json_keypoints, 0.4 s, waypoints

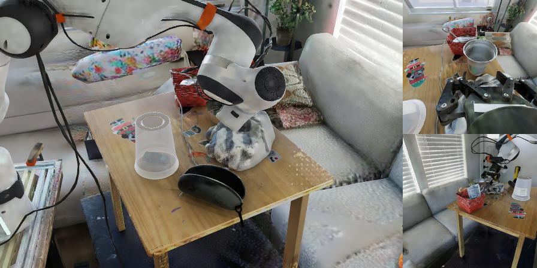R 647 77 86, -4 79 -61, 100 6 1, 88. Camera 417 -823 647, 13 80 -58, 99 -16 0
{"arm": {"points": [651.9, -17.5, 159.8, 593.1, 74.0, 86.0, 700.6, 80.3, 86.6]}}

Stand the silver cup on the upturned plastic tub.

{"arm": {"points": [639.8, 42.9, 117.2, 586.0, 137.6, 43.2, 694.2, 137.1, 43.0]}}
